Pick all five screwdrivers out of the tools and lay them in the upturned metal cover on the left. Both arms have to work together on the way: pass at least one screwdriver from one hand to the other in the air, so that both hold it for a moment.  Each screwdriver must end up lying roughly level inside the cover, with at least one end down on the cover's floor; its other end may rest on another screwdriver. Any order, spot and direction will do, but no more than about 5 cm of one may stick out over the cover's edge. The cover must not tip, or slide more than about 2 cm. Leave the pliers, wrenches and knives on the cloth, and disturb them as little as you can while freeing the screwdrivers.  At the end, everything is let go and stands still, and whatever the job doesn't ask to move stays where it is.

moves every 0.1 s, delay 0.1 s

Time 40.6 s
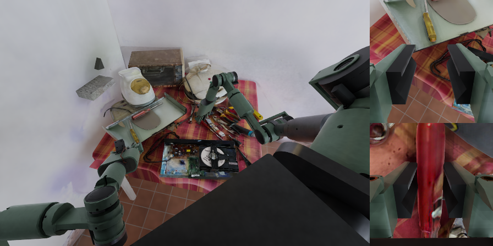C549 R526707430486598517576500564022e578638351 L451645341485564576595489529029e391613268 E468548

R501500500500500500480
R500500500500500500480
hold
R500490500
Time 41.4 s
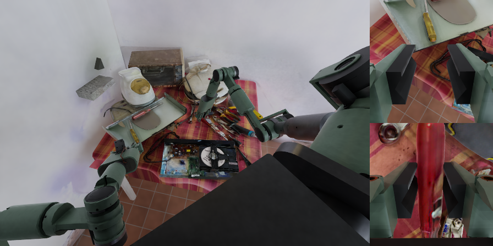C549 R526698429485598515573500568022e578636354 L451645341485564576595489529029e391613268 E468548

R500439501503478500490
R497436500503476501490
R495436499503474501490
R472458491504474500490
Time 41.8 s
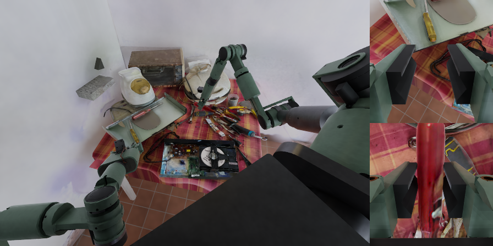C549 R525672429479597513545498589022e580630363 L451645341485564576595489529029e391613268 E468548

R450478483504474500490
R441490477503474500490
R439494478503475500490
R439497477503476500490
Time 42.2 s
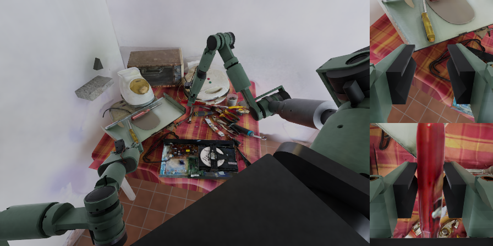C549 R505663422475596510507492599022e571624369 L451645341485564576595489529029e391613268 E468548

R439496477503476501490
R439496477503476501490
R439496477503477500490
R439497476503476500490
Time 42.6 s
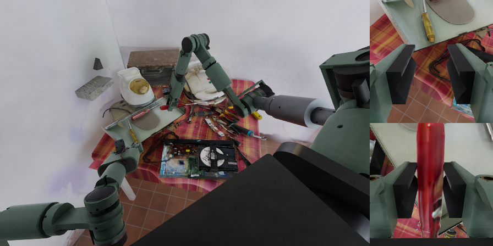C549 R479662412472596504470487595022e556620369 L451645341485564576595489529029e391613268 E468548

R439496477503476500490
R443504478502477500490
R447510480502478500490
R468515488502488500490
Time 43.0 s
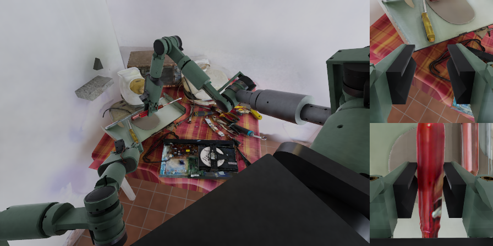C549 R454664403472596497438484577022e539613368 L451645341485564576595489529029e391613268 E468548

R487519495
R496511499
R499503499
hold
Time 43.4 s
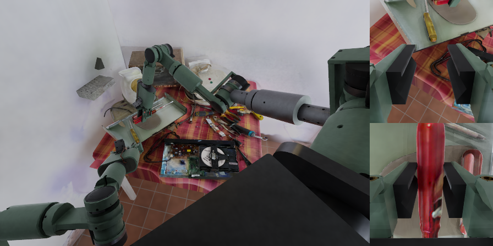C549 R448670400473596496433484573022e534612366 L451645341485564576595489529029e391613268 E468548

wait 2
R500507501
R499515501
R499516500
R499517500
